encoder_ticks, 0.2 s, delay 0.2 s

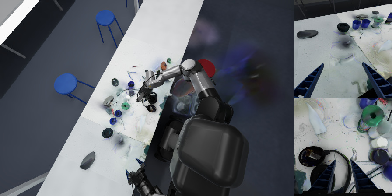R joints -47 -64 58 -88 92 -54 39, 393 -213 84, 9 37 -93, 98 -20 2, 39. L joints 42 13 19 -129 -106 -47 -33, 252 298 137, 79 -25 -56, -30 -95 1, 101. Camera 264 -15 1053, 10 -22 -97, -91 -41 0
1513,1317,2706,1048,3094,1436,2488,39,2530,2191,2262,578,837,1519,1676,101

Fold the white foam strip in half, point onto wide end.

1542,1287,2685,1067,3052,1450,2451,38,2530,2191,2262,578,837,1519,1676,101
